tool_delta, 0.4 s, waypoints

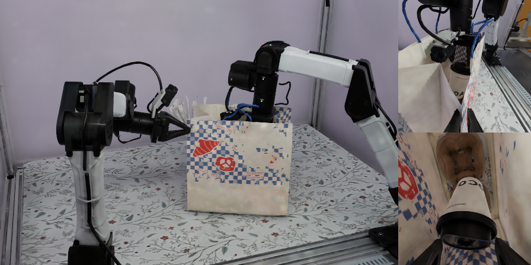R 161 528 1159, -10 99 -5, 29 8 95, 59. L -36 473 1116, 97 21 14, 16 -7 -98, 7. Camera 721, 0 40 92, 100 0 0

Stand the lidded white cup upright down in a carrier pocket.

R509494504501502493501 L501502501500501500493
